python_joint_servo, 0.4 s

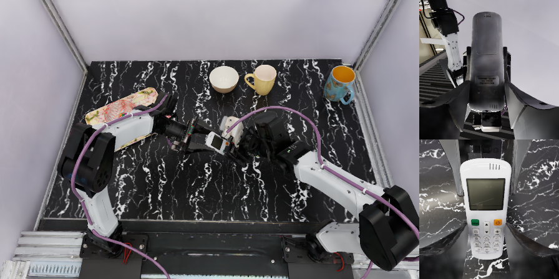R joints 35 74 46 -6 -26 -27, 265 -42 160, 35 79 -50, 94 -31 16, 46. L joints -23 107 68 -30 68 -104, 278 6 177, -24 -91 -34, 94 -30 14, 48. Camera -160 -26 952, 50 5 -87, 3 -100 -4
right.servo_j([0.616, 1.296, 0.803, -0.108, -0.457, -0.478])
right.gripper.move(0.046)
left.servo_j([-0.401, 1.869, 1.194, -0.524, 1.193, -1.816])
left.gripper.move(0.048)

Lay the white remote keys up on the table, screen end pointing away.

right.servo_j([0.616, 1.293, 0.801, -0.112, -0.456, -0.477])
right.gripper.move(0.030)
left.servo_j([-0.396, 1.870, 1.200, -0.542, 1.194, -1.803])
left.gripper.move(0.072)
